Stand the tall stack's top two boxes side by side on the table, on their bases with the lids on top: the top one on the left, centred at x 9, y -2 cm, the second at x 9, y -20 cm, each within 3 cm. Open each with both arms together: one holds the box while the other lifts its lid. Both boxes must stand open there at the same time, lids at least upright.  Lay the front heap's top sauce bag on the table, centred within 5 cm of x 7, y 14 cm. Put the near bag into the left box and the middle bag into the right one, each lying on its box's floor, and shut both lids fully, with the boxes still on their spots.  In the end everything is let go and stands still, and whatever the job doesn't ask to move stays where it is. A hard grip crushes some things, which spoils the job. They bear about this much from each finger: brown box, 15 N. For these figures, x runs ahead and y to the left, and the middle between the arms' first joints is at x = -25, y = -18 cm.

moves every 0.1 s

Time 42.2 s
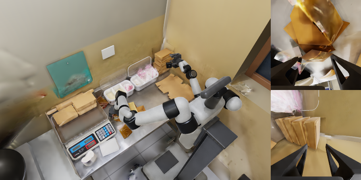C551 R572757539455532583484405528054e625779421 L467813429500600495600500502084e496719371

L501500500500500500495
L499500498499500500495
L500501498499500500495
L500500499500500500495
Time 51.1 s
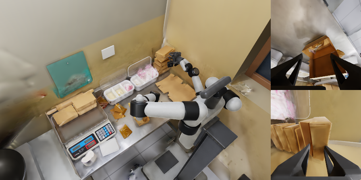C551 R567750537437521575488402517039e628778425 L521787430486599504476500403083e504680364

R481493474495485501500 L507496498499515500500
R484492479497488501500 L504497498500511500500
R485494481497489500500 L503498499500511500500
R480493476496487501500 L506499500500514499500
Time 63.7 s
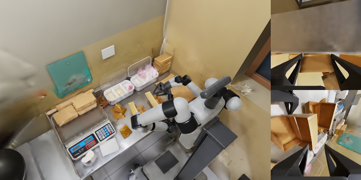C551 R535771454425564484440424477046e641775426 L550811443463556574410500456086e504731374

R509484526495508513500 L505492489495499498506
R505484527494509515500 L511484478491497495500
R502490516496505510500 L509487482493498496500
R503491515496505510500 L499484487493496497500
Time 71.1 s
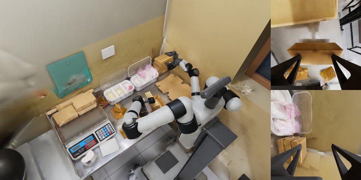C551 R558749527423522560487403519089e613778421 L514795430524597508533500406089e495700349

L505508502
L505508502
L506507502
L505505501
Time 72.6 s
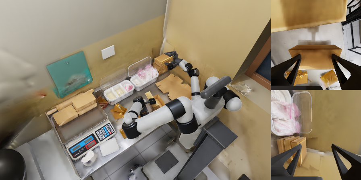C551 R558749527423522560487403519089e613778421 L515798431524597509532500405089e495703350

L500506499
L500506499
L500506500
L501506500
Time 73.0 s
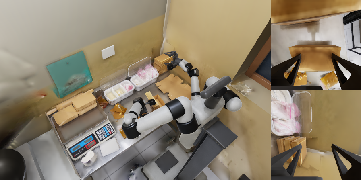C551 R558749527423522560487403519089e613778421 L515801430524597508533500406089e495704351

L501505501
L501505501
L501505500
L500500500
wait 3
L497483501
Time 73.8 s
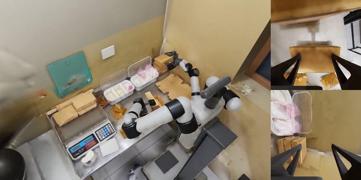C551 R558749527423522560487403519089e613778421 L515801430524597508533500406089e495704351

L495467501500499500500
L484470504499491501500
L472482509499483502500
L468494508498481501500
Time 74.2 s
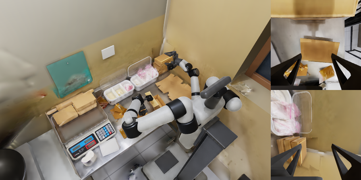C551 R558749527423522560487403519089e613778421 L508793433521597510546499411089e495700350

L467497510498481501500
L468497512498481501500
L472499511498481501500
L471499511499481501500
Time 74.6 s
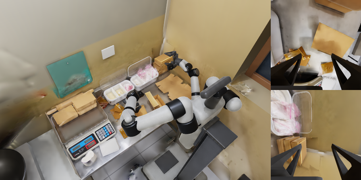C551 R558749527423522560487403519089e613778421 L494792436515598512569499427089e494702353

L471499512499481501500
L470498512499481500500
L472498512499481500500
L484499508499489500500
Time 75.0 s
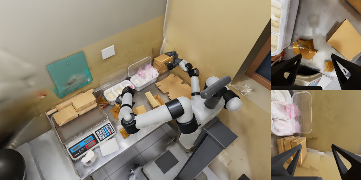C551 R558749527423522560487403519089e613778421 L481792441509599513585500448089e494706358

L488500507499491500500
L484500507499489500500
L481499508500488500500
L491498505501493499500
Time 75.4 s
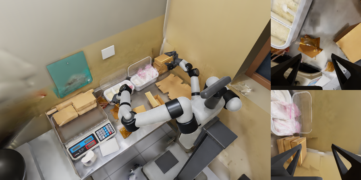C551 R558749527423522560487403519089e613778421 L475792443505599513591500460089e494708362

L495500505500494499500
L493500504500494499500
L491498506500494500500
L493498504500495500500
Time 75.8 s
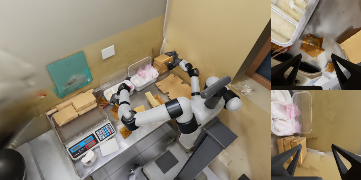C551 R558749527423522560487403519089e613778421 L472792444504599512594500467089e494709365

L494499505500495499500
L494498505501495499500
L495499504500496499500
L496499503500496499500
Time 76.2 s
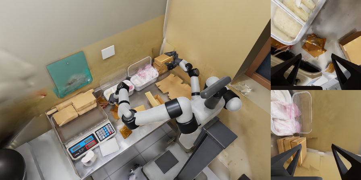C551 R558749527423522560487403519089e613778421 L469792445503599512596500473089e494710367

L498498503
L500497503
hold
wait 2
L499512503506497498496
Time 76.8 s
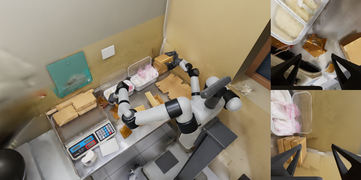C551 R558749527423522560487403519089e613778421 L468792446503599514597500475088e494711367

L498524506511494497500
L499524499507496497500
L501523495504497497500
L499517502506498498500
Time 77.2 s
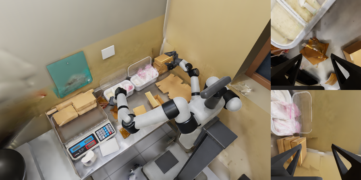C551 R558749527423522560487403519089e613778421 L468800448506597524598499480085e494718364

L496514503506498499500
L500516498
L498513497
L497509500
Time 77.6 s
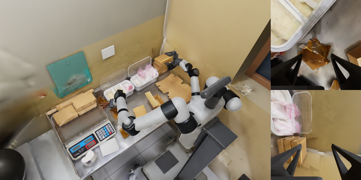C551 R558749527423522560487403519089e613778421 L468806447507596527598498482085e494722363

L498504501
L499504503
L499505503
L499507502
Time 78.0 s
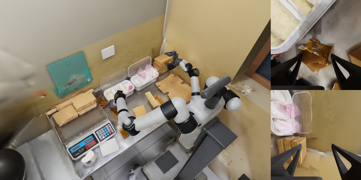C551 R558749527423522560487403519089e613778421 L468808447507596527598498482085e494723364

L498507501
L498505502
L498502502
L498500502
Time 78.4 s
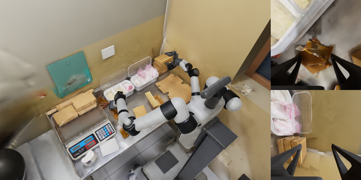C551 R558749527423522560487403519089e613778421 L468810447507596527598498482085e495724364

L498499502501500501495
L498499502501500501495
L498499501501500501495
L499500501501500501495
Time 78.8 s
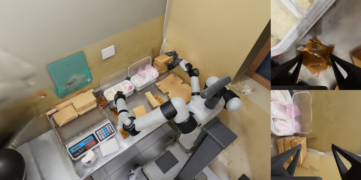C551 R558749527423522560487403519089e613778421 L467810447506596528598499482078e495724364

L499500500500500501495
L500500500500500500495
L500500499500500500495
L500500500500500500495
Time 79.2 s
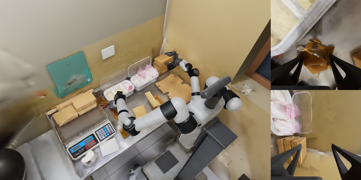C551 R558749527423522560487403519089e613778421 L467810447506596528598499483074e495725364

L500500500500500500495
L500499500500500500495
L500500500500500500495
L500500500500500500508
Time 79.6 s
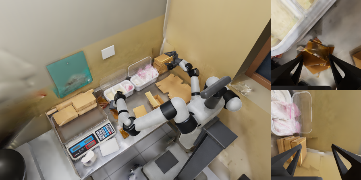C551 R558749527423522560487403519089e613778421 L467810447506596528598499483072e495724364

hold
hold
hold
L502486499
L503471497
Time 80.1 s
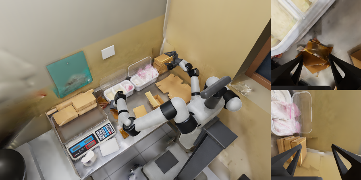C551 R558749527423522560487403519089e613778421 L469808447507596528598498482073e494723363

L510461498499503501500
L515459500498505503500
L533463504497509503500
L543466507496512504500
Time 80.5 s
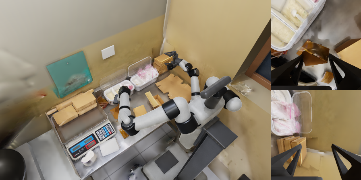C551 R558749527423522560487403519089e613778421 L479793448506597524596501472073e493715361

L547467508495514504500
L546465509495514504500
L549464511496514504500
L550464511496514504500
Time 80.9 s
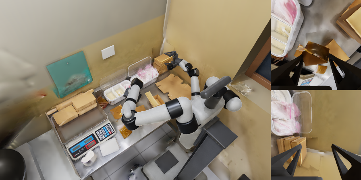C551 R558749527423522560487403519089e613778421 L497781450504599516589504455073e494707365

L544472509496513503500
L537478508497511502500
L533481506497509503500
L522488504498506502500
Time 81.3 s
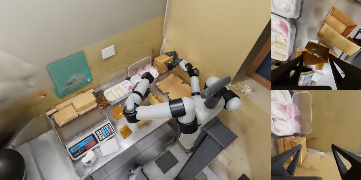C551 R558749527423522560487403519089e613778421 L512773452502599512582505443073e496702372

L525492505498508502500e507484515
L530495504496510502500e510482520
L538492509497512503500
L525491509499508502500
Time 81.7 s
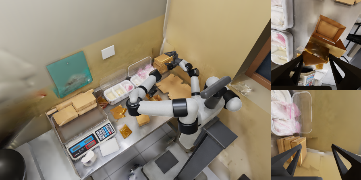C551 R558749527423522560487403519089e613778421 L523771454501600508573505432073e499697379

L524497504497507502500
L529501502496509503500
L539500506496512503500e518486529
L527498505497508502500e515484521
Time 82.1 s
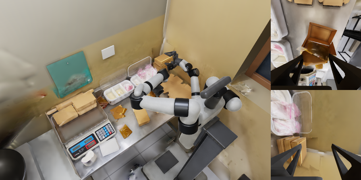C551 R558749527423522560487403519089e613778421 L535772455498600502564503424073e504695388

L523498507498508503500
L527502508497510504500
L535505505496512503500
L529513504496512503500
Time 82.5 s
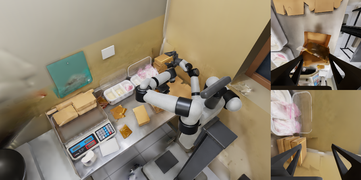C551 R558749527423522560487403519089e613778421 L546774457494600499553503416073e510693396

L516521503496511503500e519495519
L510521500496508502500e515495514
L505514502498505502500
L501512504500504502500
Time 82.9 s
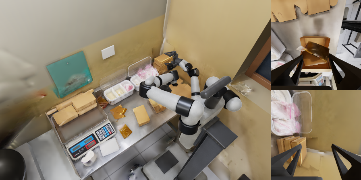C551 R558749527423522560487403519089e613778421 L549782457491599495545500411073e515692401

L498514500499504502500
L499512501499503501500
L501510500499503500500
L501509499
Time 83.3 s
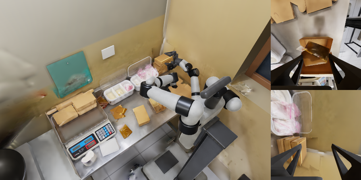C551 R558749527423522560487403519089e613778421 L548786458489599496541500409073e516693402

L500508499499502501500
L500509499
L501509499499502500500
L501507499
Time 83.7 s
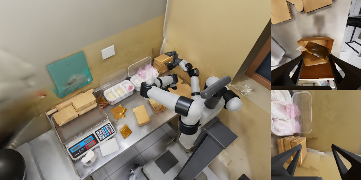C551 R558749527423522560487403519089e613778421 L548789457489599495539500408073e516695403

L500503500
hold
hold
hold
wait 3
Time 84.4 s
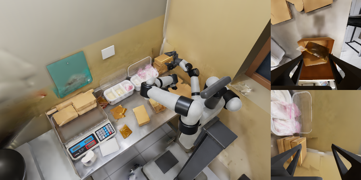C551 R558749527423522560487403519089e613778421 L548789458489599495539500408073e517695403

hold
hold
L494512497499499501500
L488524495499497501500
L487531494499496501500
